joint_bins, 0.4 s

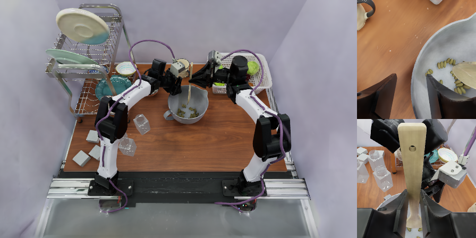R joints 12 100 75 26 -70 -3, 408 -58 302, 14 99 0, 99 -14 6, 17. L joints -25 124 100 -17 25 12, 490 5 130, 45 -67 -59, -78 -61 10, 44. Camera -160 5 965, 48 -1 -88, 0 -100 1

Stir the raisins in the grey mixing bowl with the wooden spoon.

132 125 165 75 131 107 0 128 128 127 129 128 127 134
